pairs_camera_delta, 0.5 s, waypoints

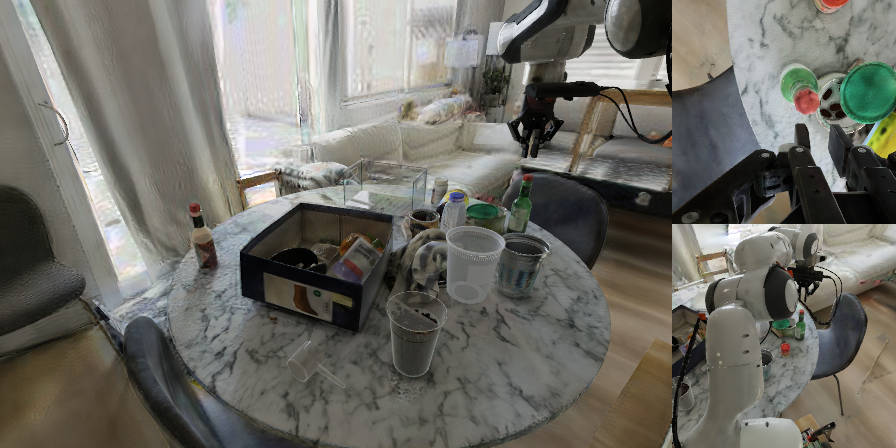R 516 -189 940, 4 93 38, -100 2 5, 22. Camera 510, -3 -89 -46

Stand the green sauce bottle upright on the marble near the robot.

position x=+3 y=+4 z=-1 rotation rx=-1.1 ry=+0.3 rz=+0.8 grip=+1
